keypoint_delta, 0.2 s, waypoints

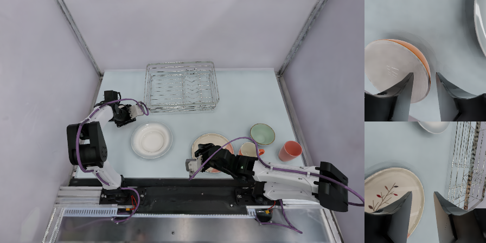R 60 829 353, -67 54 51, -11 -76 65, 34. L -325 899 557, 22 89 40, 32 32 -89, 35. Camera 955, -2 86 52, 100 2 0

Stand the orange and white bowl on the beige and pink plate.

R530474497509503508523517511 L498508495502501497499498505
